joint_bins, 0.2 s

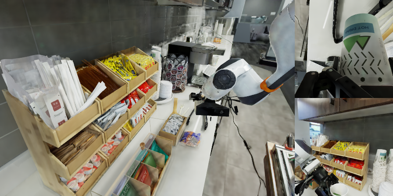R joints 79 29 -92 -149 -69 164 126, 468 -199 152, 26 -71 -65, 93 37 -4, 81. Camera 362 608 571, 42 -77 -48, -87 -49 3

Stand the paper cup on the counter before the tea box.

146 127 122 123 136 121 127 234
